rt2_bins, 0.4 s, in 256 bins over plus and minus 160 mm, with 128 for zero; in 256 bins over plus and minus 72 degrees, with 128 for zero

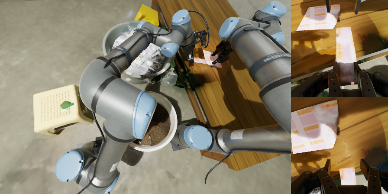R 444 -577 425, 4 11 -99, -94 33 0, 61. L 475 -441 406, -15 -57 -81, -97 23 1, 33. Camera 71 1 972, 31 -13 -94, -18 -98 8

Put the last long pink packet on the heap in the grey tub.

0 147 104 124 127 132 73 79 188 199 124 126 127 147 255
